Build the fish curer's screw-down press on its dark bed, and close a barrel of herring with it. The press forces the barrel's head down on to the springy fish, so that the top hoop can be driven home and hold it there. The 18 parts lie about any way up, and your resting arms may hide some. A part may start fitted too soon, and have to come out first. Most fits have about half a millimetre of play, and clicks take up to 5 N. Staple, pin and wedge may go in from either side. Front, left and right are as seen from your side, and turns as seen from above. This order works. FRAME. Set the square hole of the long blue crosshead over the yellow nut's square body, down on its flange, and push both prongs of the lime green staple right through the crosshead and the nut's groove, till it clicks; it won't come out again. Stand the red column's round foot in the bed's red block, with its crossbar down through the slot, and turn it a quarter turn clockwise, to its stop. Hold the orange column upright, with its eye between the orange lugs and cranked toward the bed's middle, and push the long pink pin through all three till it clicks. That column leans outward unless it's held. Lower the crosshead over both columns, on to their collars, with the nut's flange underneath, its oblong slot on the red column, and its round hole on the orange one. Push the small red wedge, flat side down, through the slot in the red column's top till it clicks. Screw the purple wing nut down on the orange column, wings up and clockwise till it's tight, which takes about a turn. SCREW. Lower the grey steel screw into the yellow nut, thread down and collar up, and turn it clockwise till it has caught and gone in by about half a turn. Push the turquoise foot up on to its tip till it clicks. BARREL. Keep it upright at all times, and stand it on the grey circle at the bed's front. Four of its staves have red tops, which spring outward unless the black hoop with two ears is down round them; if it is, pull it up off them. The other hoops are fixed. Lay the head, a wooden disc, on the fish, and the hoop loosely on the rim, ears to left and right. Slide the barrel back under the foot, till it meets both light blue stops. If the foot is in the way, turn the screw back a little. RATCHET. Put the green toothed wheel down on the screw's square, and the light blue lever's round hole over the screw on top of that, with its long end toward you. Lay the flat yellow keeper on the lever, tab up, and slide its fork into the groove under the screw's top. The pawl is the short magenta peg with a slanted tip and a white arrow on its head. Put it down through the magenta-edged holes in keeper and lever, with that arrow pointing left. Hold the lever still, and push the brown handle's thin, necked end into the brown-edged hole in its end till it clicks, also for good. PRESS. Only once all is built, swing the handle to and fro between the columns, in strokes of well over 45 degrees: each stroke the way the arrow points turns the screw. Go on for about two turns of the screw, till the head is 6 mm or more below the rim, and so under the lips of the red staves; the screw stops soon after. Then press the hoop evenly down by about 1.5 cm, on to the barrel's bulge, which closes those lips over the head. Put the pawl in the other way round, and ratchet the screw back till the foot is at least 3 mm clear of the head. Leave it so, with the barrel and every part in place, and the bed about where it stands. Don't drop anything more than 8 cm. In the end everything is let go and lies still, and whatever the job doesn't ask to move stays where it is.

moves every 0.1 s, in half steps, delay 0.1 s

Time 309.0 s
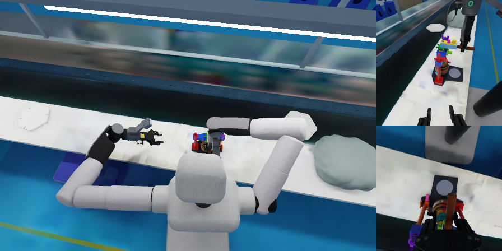C562 R528774353500600500401500488034e593671328 L454766368575564515520500402040e380705281

R585498550500446500500
R552500543500464500500e542546494
R527502529498478502500e526540501
R500502504498498502500
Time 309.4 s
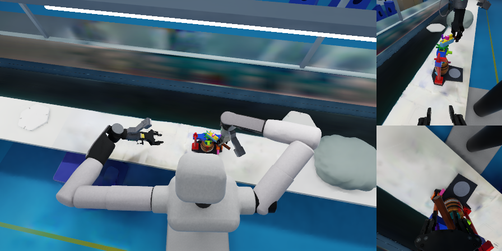C562 R543773361501600500411501454034e604676324 L454766368575564515520500402040e380705281

R487502483500516500500
R462500462500534498500
R439498447500548498500
R410498455502560498500
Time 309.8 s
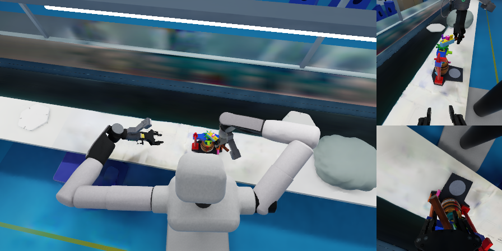C562 R537774357499600499404499471034e601675325 L454766368575564515520500402040e380705281

R388498466502568498500
R378500500500568496500
R377502528500570496500
R398502551502564498500
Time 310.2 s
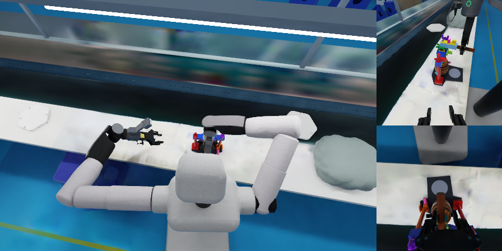C562 R515773353500600499403500523034e585671332 L454766368575564515520500402040e380705281

R421502558500554500500
R452502548500540500500
R472504533500526500500
R494502502500502500500
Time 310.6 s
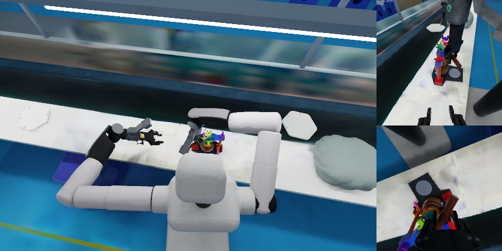C562 R502773364500600500416500555034e571674338 L454766368575564515520500402040e380705281

R509502482500486500500
R538500456500464500500
R557496443500450500500
R593496443500436498500e580470462
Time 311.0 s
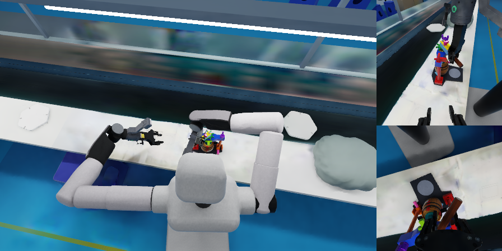C562 R507774357500600500407500536034e577672335 L454766368575564515520500402040e380705281

R616496452500428500500e600476451
R631496485498428500500
R631496511498428500500
R608498537500438500500
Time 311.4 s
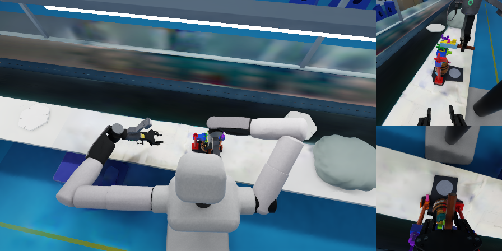C562 R528773353500600500401500488034e593671328 L454766368575564515520500402040e380705281

R585498548500446500500
R552500543500464500500e542544494
R528500531498478502500e526538501
R509502514498490502500
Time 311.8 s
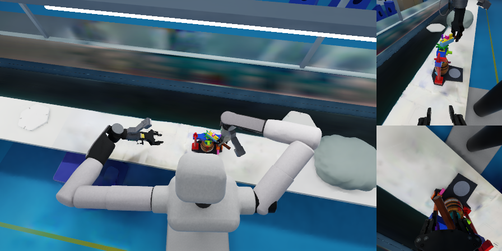C562 R543773361501600500411501454034e604676324 L454766368575564515520500402040e380705281

R502502504
hold
hold
hold
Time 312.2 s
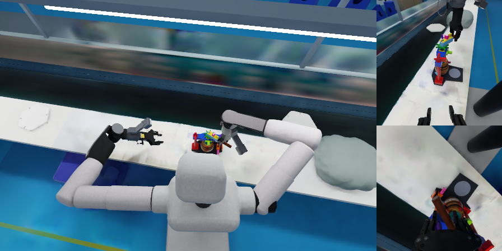C562 R544773362500600500412500452034e606678324 L454766368575564515520500402040e380705281

R500492500
R500482500
R502452502
R502426504502500502500
R505442510515498521500
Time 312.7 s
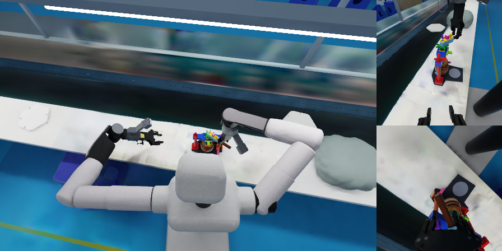C562 R544767361500600498412499452034e607677321 L454766368575564515520500402040e380705281

R509472510524496539500
R510494493521496549500
R508500492519496549500
R514502491518496547500
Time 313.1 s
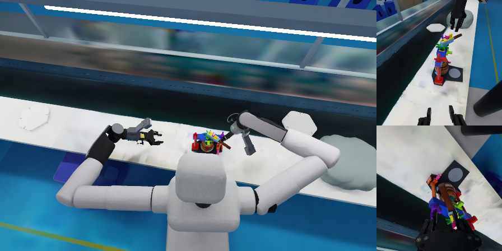C562 R545761364474596514417485447034e622688307 L454766368575564515520500402040e380705281

R520504491520494547500
R559504487524488537500
R599504485527484529500
R631508483523478515500e513530367
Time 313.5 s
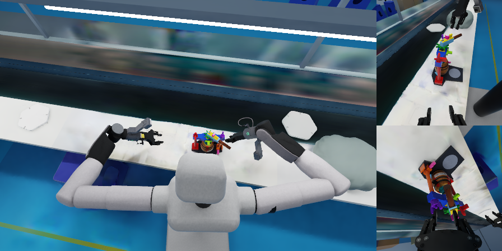C562 R550760364448581525427473437034e632703286 L454766368575564515520500402040e380705281

R655516480518474503500e504520392
R661526480505476488500e501508438
R655532480495478478500e499500476
R614526490491486480500
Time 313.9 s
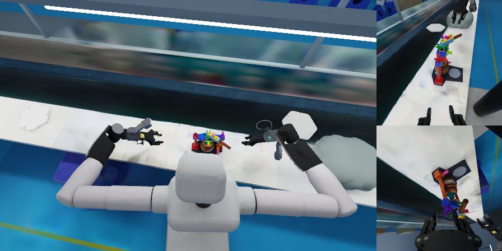C562 R575763361445580523439480424034e634706271 L454766368575564515520500402040e380705281

R576518498493490484500
R546510500495492488500
R528506501498496494500
R510502499
